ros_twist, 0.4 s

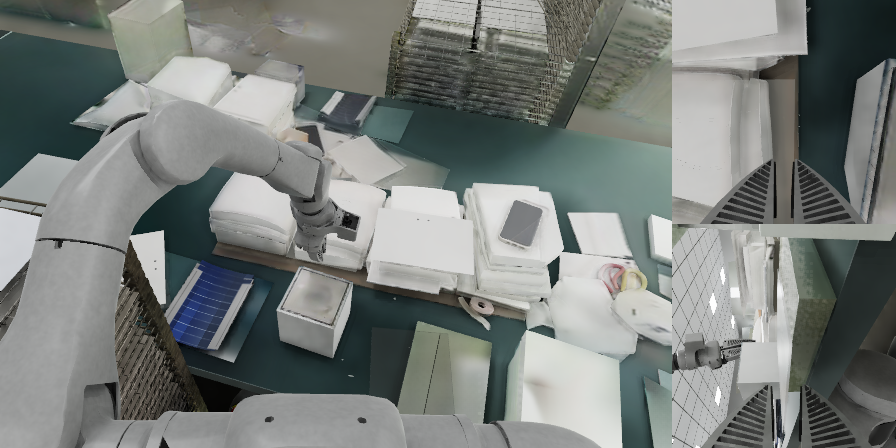R 173 -219 34, 89 44 -10, -9 -4 -100, 26. L 592 4 109, 26 -6 -96, -93 24 -26, 16. Camera -109 -4 982, 67 -3 -74, -1 -100 3

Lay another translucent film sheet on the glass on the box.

right_twist: {linear: {x: 0.060, y: 0.031, z: -0.010}, angular: {x: 0.09, y: -0.20, z: 0.01}}
right_gripper: {position: 0.024}
left_twist: {linear: {x: 0.000, y: 0.001, z: -0.052}, angular: {x: 0.00, y: 0.00, z: 0.00}}
left_gripper: {position: 0.017}
